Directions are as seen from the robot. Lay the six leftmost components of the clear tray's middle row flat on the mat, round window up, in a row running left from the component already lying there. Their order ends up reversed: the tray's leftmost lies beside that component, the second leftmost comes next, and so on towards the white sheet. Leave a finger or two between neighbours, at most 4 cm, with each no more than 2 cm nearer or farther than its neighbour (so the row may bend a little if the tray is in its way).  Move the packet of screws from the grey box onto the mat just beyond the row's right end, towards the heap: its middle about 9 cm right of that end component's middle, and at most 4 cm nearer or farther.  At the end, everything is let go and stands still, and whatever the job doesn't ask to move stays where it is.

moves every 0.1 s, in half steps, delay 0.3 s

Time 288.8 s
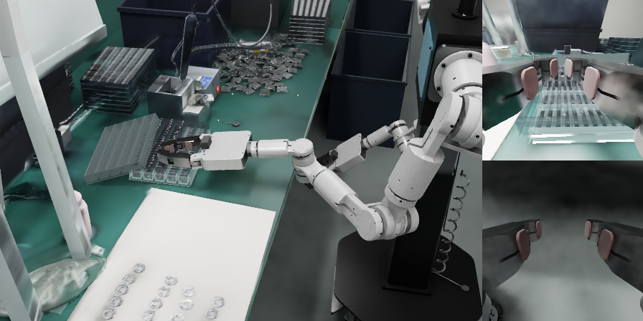C536 R577900771427567515520499598101e710772723 L439775637403517519519502598024e589770548 E500528

L498472521500498482510
L500480518501500485500
L500488520502500487525
L499494525501500485526
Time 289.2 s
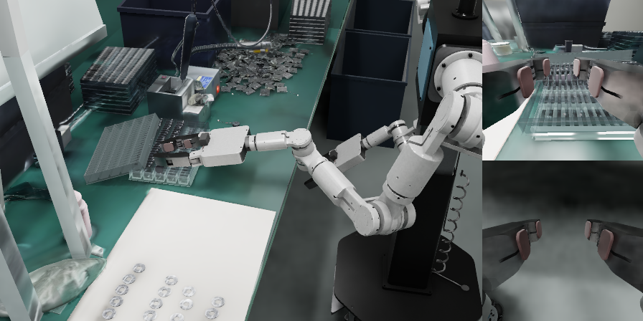C536 R576900771427567515519499598101e710772723 L439774638405528517518503598058e586768552 E500528

L499492525501500485506
L500492522500498488500
L499492516500498492500e470472512
L501494516500500492522e466472505
